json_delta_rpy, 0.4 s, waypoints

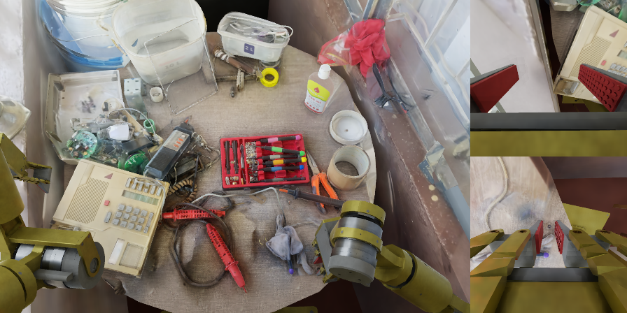R 273 -176 25, 0 0 -100, -98 -18 0, 19. L 415 440 164, 1 1 -100, 2 -100 -1, 83. Camera 70 18 981, 45 -1 -89, -2 -100 0

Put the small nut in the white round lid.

{"right": {"position": {"x": -1.5, "y": -0.7, "z": -2.4}, "rotation": {"roll": 0.0, "pitch": 0.1, "yaw": 0.2}, "grip": 0.24}, "left": {"position": {"x": 0.1, "y": 0.0, "z": 0.2}, "rotation": {"roll": 0.0, "pitch": -0.1, "yaw": 0.0}}}
